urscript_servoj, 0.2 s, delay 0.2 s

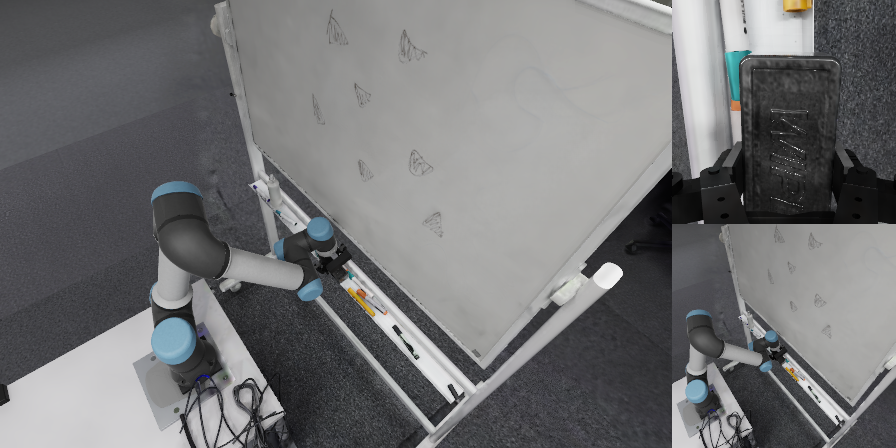R joints -194 -69 118 -149 -87 75, 572 4 44, 19 1 -98, -98 -1 -19, 46. Camera 121 -620 1300, 36 49 -79, 80 -59 0
servoj([-3.3933, -1.2127, 2.0560, -2.5945, -1.5206, 1.3106])
rq_move(118)

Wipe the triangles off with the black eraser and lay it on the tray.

servoj([-3.3395, -1.4673, 2.2920, -2.8699, -1.5683, 1.3912])
rq_move(238)
